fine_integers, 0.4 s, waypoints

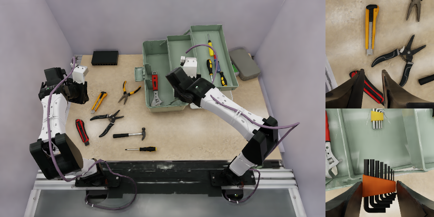R 339 -100 241, 76 -14 -63, -11 -99 9, 49. L 337 377 184, 61 -17 -77, -27 -96 0, 28. Camera -161 15 972, 48 -1 -88, -1 -100 0
33866,-9978,24091,27284,-991,12826,4853,33689,37722,18401,28513,-3884,10220,2768

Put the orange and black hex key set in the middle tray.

37529,-11316,24682,26773,-2863,12493,609,33680,37708,18388,28511,-3892,10205,2807
